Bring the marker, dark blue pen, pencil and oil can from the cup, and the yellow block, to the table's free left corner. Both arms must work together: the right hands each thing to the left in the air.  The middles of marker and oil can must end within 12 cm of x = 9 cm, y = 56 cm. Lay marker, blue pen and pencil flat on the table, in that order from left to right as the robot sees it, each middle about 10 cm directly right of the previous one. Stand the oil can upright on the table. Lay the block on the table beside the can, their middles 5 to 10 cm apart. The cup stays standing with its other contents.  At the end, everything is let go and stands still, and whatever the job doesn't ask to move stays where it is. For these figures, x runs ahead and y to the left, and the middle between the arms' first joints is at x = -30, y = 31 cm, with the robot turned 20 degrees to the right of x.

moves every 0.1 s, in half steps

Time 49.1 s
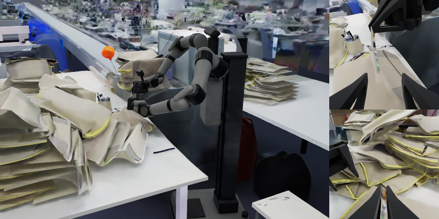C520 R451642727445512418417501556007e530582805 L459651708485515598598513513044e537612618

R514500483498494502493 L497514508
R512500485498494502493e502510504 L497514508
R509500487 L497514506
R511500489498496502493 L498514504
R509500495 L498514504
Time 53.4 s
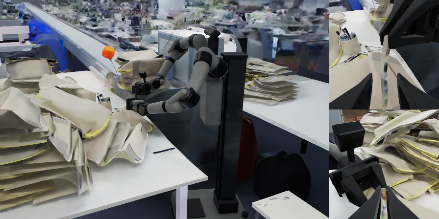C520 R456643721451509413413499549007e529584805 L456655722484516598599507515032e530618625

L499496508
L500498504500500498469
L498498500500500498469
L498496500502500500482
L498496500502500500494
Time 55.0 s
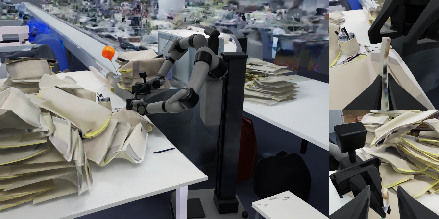C520 R457643721451509413413499549035e529584805 L456656723485516598599506514007e530618625

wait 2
R501500510 L501498488
R504498521 L502496478
R503502528502498498540 L507498471498502502494
R498506534506498499540 L511498469496504504494
R496508534508498499527 L513500471496506504494
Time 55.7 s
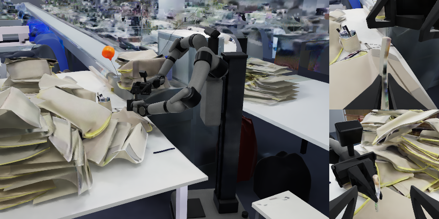C520 R458643725454510412411499546071e531583806 L457656718485517597599506514007e532616622

R495506532508498499507 L511498475496506504494
R489508529514496498500 L512504477491508505494
R485512529518494498500 L514506479485512506494
R481510530520494500500 L518508480483514508494
R481508526516494500500 L518508482485512508494
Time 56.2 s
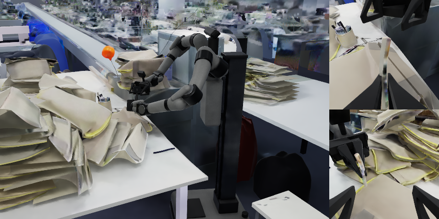C520 R456646730458520412410496543074e532580806 L459656713489524597599511508007e533612620

R481508524516494500500 L522516482485512506494
R481512524518494498500 L522516484485514508494
R481512524520492500500 L520514482483514508494
R482508520518492500500 L520514482483514508494
R482510520518492500500 L520516482483514508494
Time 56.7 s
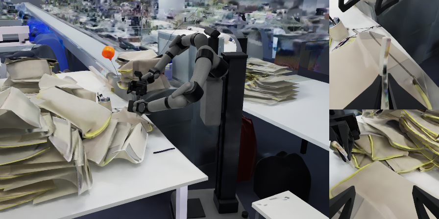C520 R452650737463535414407491536074e532578805 L463660708497536593598518496007e534608619

R482510520520492500500 L522514484483514508494
R480510522520490498500 L522514482483514508494
R480508518518492498500 L520512482485514506494
R480508520518492500500 L520514482485514506494
R484510520520492500500 L520516480483514508494
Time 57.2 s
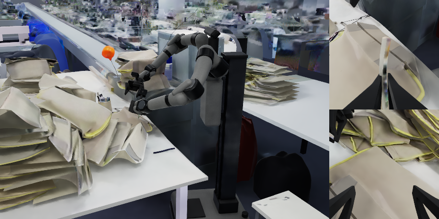C520 R448653742470548418405487527074e530577804 L467663704503548588596523484007e535605618

R479510524520492500500 L520516478481514508494
R482508520518492500500 L520512482483512506494
R482508520518492498500 L520512482485512506494
R482510520518492498500 L520516480483514508494
R480508522518492500500 L520518478483514508494
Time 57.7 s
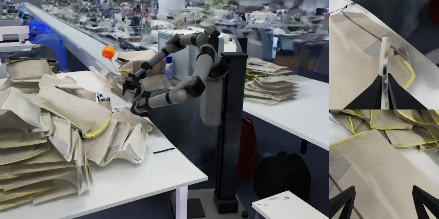C520 R444656747476561424403485518074e527576802 L470667699507559580593526472007e536601617

R482510520518492500500 L520512482485514506494
R482510520518492498500 L520512482483514506494
R480508522520492498500 L520514480483514508494
R480508522520492498500 L520514480483514508494
R482506520518492500500 L520516480483512506494
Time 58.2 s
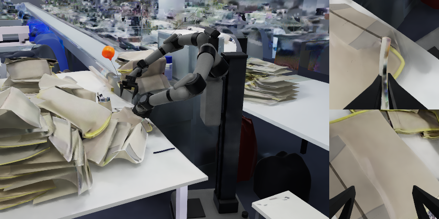C520 R440660752482572433402484509074e523577799 L474670695511569571588527460007e537598616

R482508520516492500500e488506495 L520514480483514506494
R480510522518494498500e487508495 L518514478483514508494
R481514524518494498500 L519514476481514508494
R488518523519494496500 L520514480483512506494
R488518523519494496500 L518512482483512506494
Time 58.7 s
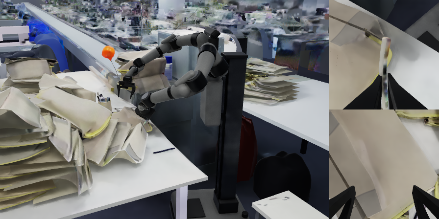C520 R436662758487582444401484500074e520578796 L478673691513578561581527448007e538595615

R484514522518492498500 L516514478483514506494
R480510522518492500500 L517516476481514506494
R482508520518494500500 L516516478483512506494
R484510518518492498500 L518516480483512508494
R480508522518492498500 L514518477483512508494
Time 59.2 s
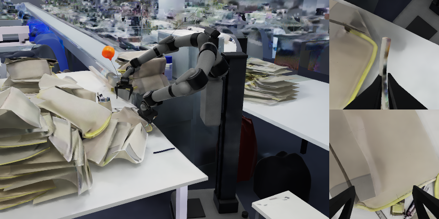C520 R433666762492589455401486491074e516579793 L482676687513586550575524438007e539593615

R477506524518492500500 L512518477483512508494
R484508520516494498500 L510516479483512506494
R484508516516492498500 L510516479483512506494
R482510518518492500500 L508520479483512508494
R482512520518492500500 L510522479483512508494
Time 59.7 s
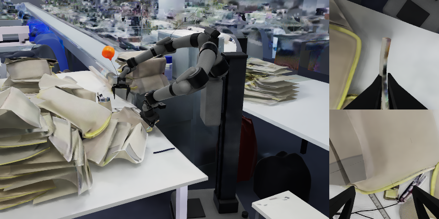C520 R428668769495596471402489482074e511581787 L484681681512593536566520428007e539591615

R484512516516492498500 L510518481483512506494
R484510518516492498500 L508516483483512506494
R484512518516492498500 L508518481483512508494
R484514518518492498500 L510522481483512508494
R486514517516492498500 L508518483483512506494
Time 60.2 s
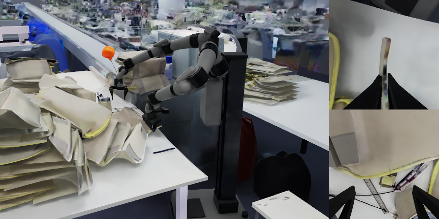C520 R424671774497599484403493475074e507583782 L486685677509597524559514420007e539590615

R486512515516492498500 L506516483483512508494
R484512518516492498500 L508516483483512508494
R484514520518492498500 L510520483483514506494
R488516515516492498500 L506518483483512506494
R491518509512494497500 L506516485485510506494
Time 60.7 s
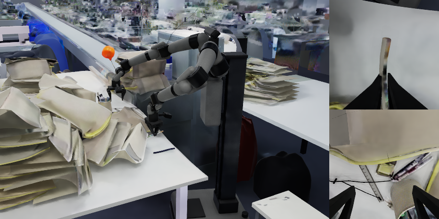C520 R420674779499600499405498468074e502587774 L488690673505599510551506414007e539590616

R491518509508496497500 L505516487487508507494
R493518509508496497500 L505516487489508505494
R497520508508498497500e491518491 L505514490492508503494
R500520504506498499500e496516500 L505514490492506503494
R499518506 L503514492494504503494
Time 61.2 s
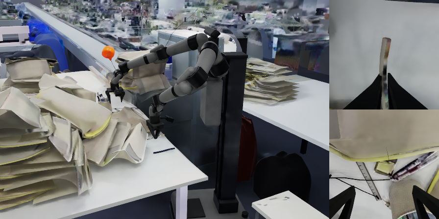C520 R418678781500600506407502464074e499591770 L489693670501600502546502411007e539591616

R497514508 L503512494
R498514502 L500510496
R502514502 L504512496
R502512502 L505514494
R500510500 L503514494
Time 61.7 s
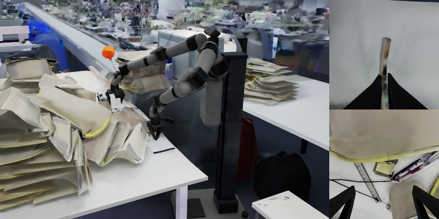C520 R418681782499600506407502464074e499594770 L489695669500600501545501411007e539591616

R500510502 L501512494498502500494
R502512504 L500512496
R502512504 L500512496
R502508504 L502508498
R500508504 L502508496
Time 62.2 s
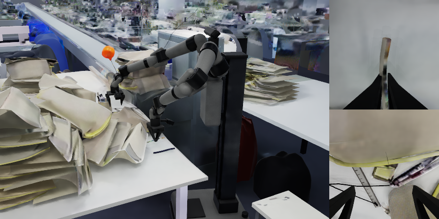C520 R418683781500600506407502464074e499596771 L489696669500600501545500411007e538592616

R497506506 L502510496
R499510506 L502512496
R503512510 L502514496
R503510510 L502510498
R501504508 L502508496
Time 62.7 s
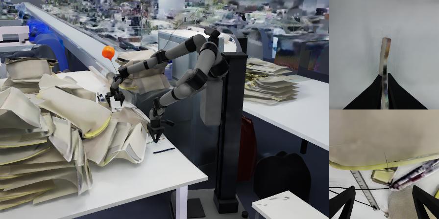C520 R417686781500600506407502463074e499598772 L489698668500600501545501411007e538593617

R499500508 L500504498
R499496508 L500504498
R501498508 L500504498
R499498508 L500504498
R500498504 L502504498
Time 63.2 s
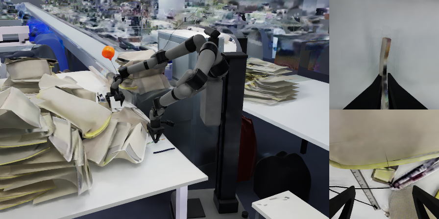C520 R417686782500600506407502464074e499599772 L489698668500600500545500411007e538593617

hold
hold
R496496500
R496496500
hold
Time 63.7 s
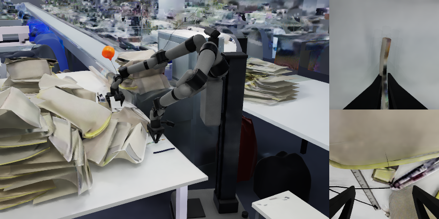C520 R417686782500600506407502464074e499599772 L489699668500600500544500410007e538593617

hold
hold
R502510504500500500482 L500500500500500500523
R501518508498500502482 L500500500498500500523
R503530508498500502490 L500496500500500500518
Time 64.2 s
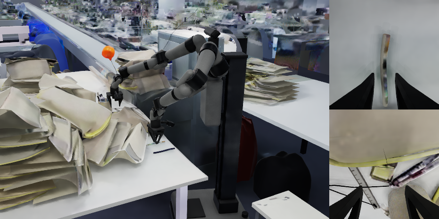C520 R417687783499600506406501465055e499600773 L489699668500600500544500410028e538593617

R507540509498500502500 L500492500
R504538504495498506500 L500488498
R502528502495498506500 L500488498
R500522500 L500478502
R498520498500498504500 L500470504
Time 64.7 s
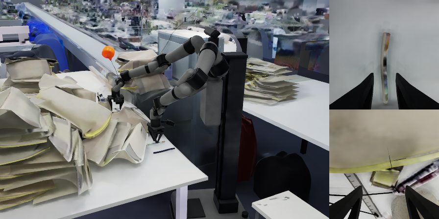C520 R417693786496600505406498466055e500605775 L489697668500600501544501410028e538593616

R501522492 L500464504
R501524494 L498468500
R499516494500498502500 L500478500
R503514490 L500478502
R501510490 L500474504
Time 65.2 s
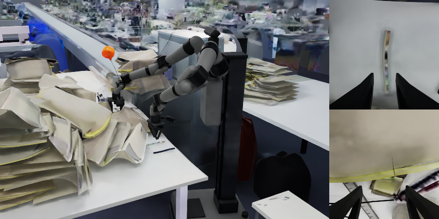C520 R417696786495600506406497465055e501608776 L489691669500600501544500410028e540589616

R496506496 L498472504
R500508496500500502500 L496476502
R503510492 L498478502
R499508492 L498478504
R494502495 L498478504
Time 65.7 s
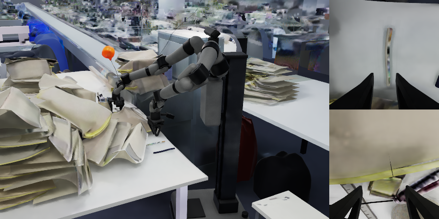C520 R417697786494600506406496465055e501608776 L489688670500600501544501410028e540587616

R500508496 L498480502
R503510490498498502500 L498482502
R503508492 L498484502
R499504494 L500484502
R496500498 L500484502
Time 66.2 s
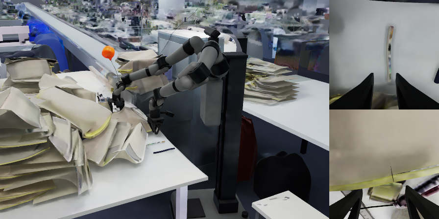C520 R417698785493600505407495465055e501609776 L489685670500600501544501410028e541585616

R498504498 L500484502
R496504498 L498482502
R498506496 L500482502
R503508492 L498482502
R503508490 L500484502
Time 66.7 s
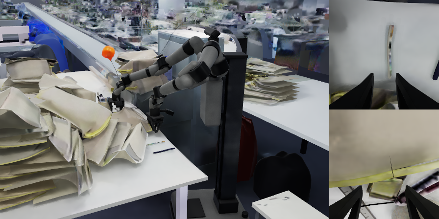C520 R416699786492600506406494466055e501610776 L488683670500600501544501410028e541584616

R501506492 L500484504
R503506492 L500488502
R505506492 L500490500
R502502496 L500492500
R502502496 L500494500
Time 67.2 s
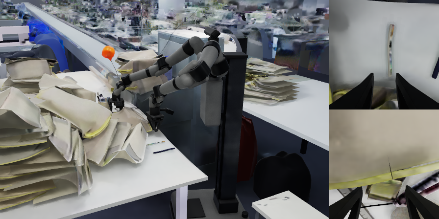C520 R416699786492600505406494466055e501610776 L488681671500600501544501410028e541583616

R502502496 L500494502
L500494502
R502502496 L502494502
hold
hold
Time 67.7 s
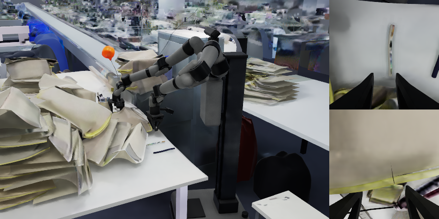C520 R417700785493600505407495465055e501610776 L488680671500600501544500410028e542583616

R496498502
R498498502
hold
hold
hold
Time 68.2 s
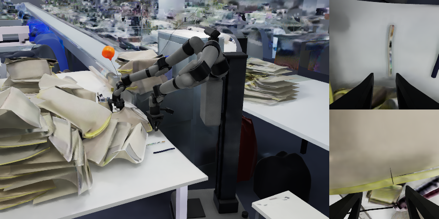C520 R417700785493600505407495465055e501610776 L488680671500600501544500410028e542583616

hold
R500500502502500502460
R498500502500500502460
R498498504500500502460
R504502504502500500460
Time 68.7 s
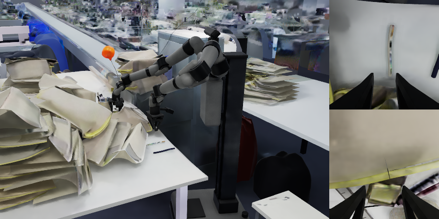C520 R416699786491599505407494465046e501609776 L488680671500600501544500410028e542583616

R506506499500498498460
R494492503504500502490 L496496504502496500540
R495492510510500503490 L493490509506492501540
R493484509512500505490 L490486517510488499540
R486470515511502509490 L488484519512484499526
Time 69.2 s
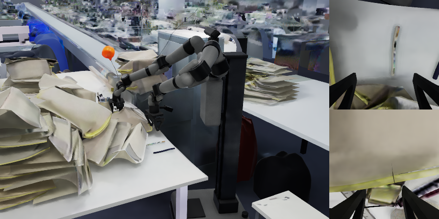C520 R417699786491599510407495463046e501608775 L488679673501600504548503412074e542583615

R486462519511502509490 L486484521514484500515
R488470521507502507490 L492490515510490499505
R490472515504502504490 L495492512508492499500
R495470506 L495492513508490499500
R495462506e510478523 L490490515510488499500
